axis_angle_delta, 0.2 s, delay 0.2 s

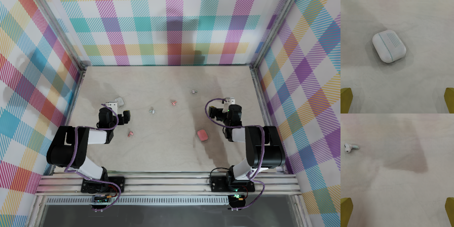R 387 -292 65, 87 8 -48, 5 -100 -8, 91. L 378 278 46, 84 -3 -54, -1 -100 3, 91. Camera -150 -24 942, 50 1 -87, 0 -100 -1

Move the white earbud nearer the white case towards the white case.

right position: 4.9 3.5 -0.2; rotation: -0.54 0.38 0.75 27.0; gripper: 7.1
left position: 1.0 -5.0 1.2; rotation: 0.51 0.55 -0.66 25.4; gripper: 7.4
